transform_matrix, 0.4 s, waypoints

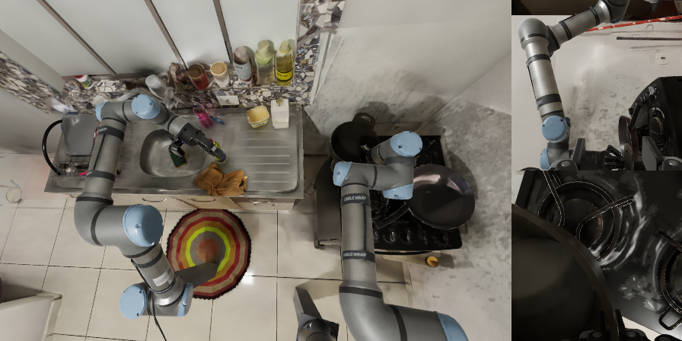R 730 -397 159, 10 10 -99, -81 -57 -14, 8. L 597 150 316, -34 -93 -13, 4 12 -99, 50. Camera 349 -131 1118, 26 16 -95, 24 -97 -10
right matrix: 0.574 -0.812 0.105 0.730 -0.818 -0.567 0.095 -0.397 -0.018 -0.140 -0.990 0.159; gripper: 0.008
left matrix: -0.939 0.044 -0.342 0.597 0.345 0.124 -0.930 0.150 0.002 -0.991 -0.132 0.316; gripper: 0.050

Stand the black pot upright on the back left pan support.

right matrix: 0.534 -0.840 0.095 0.746 -0.845 -0.526 0.099 -0.473 -0.033 -0.133 -0.991 0.135; gripper: 0.000
left matrix: -0.939 0.044 -0.342 0.597 0.345 0.125 -0.930 0.150 0.001 -0.991 -0.132 0.316
